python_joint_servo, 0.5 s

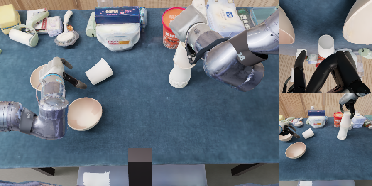R joints 98 -64 -1 -120 13 70 -69, 441 -139 200, 0 0 -100, 94 34 0, 57, tips -31 85 131, -36 138 136, -35 79 81, -47 80 67, -56 85 47. L joints -37 -100 -34 -106 11 92 47, 413 220 77, 42 -65 -63, 80 60 -8, 93, tips 29 68 137, 39 154 135, 33 87 75, 49 84 63, 61 85 46. Camera -1 0 701, 49 1 -87, 0 -100 -1
right.servo_j([1.717, -1.124, -0.022, -2.100, 0.220, 1.215, -1.199])
right.gripper.move(0.057)
right.move_thumb(-0.031, 0.085, 0.131)
right.move_index(-0.036, 0.138, 0.136)
right.move_middle(-0.035, 0.079, 0.081)
right.move_ring(-0.047, 0.080, 0.067)
right.move_little(-0.056, 0.085, 0.047)
left.servo_j([-0.653, -1.748, -0.594, -1.858, 0.199, 1.613, 0.825])
left.gripper.move(0.093)
left.move_thumb(0.029, 0.068, 0.137)
left.move_index(0.039, 0.154, 0.135)
left.move_middle(0.033, 0.087, 0.075)
left.move_ring(0.049, 0.084, 0.063)
left.move_little(0.061, 0.085, 0.046)

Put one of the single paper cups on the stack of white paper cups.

right.servo_j([1.721, -1.178, -0.031, -2.060, 0.228, 1.231, -1.208])
right.gripper.move(0.043)
left.gripper.move(0.099)
